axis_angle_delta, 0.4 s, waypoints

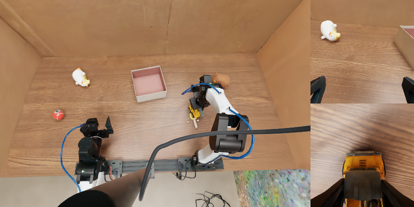R 319 -280 65, 6 2 -100, 23 -97 -1, 42. L 227 255 150, 96 5 -29, 7 -100 6, 93. Camera 5 -16 893, 38 -3 -92, -4 -100 1

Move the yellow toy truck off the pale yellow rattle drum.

right position: -1.7 0.7 -0.4; rotation: 0.11 -0.18 -0.98 4.6; gripper: 3.9
left position: 0.0 0.0 0.0
